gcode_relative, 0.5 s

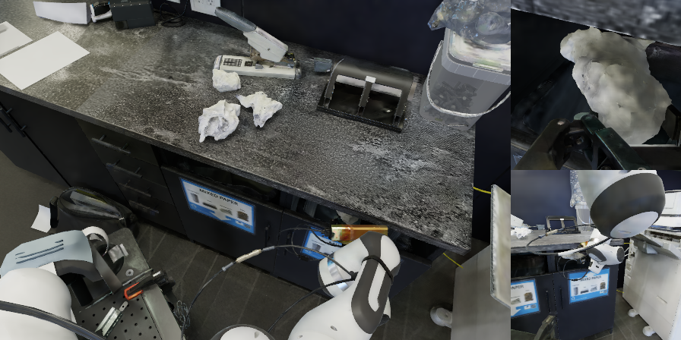R 763 17 -126, 57 75 -34, 81 -58 9, 59. Camera 271 -220 749, 32 49 -81, 84 -54 1

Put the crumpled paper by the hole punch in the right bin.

G91 G1 X1.2 Y0.9 Z-0.5 A0.2 B0.2 C-0.1 S87.6
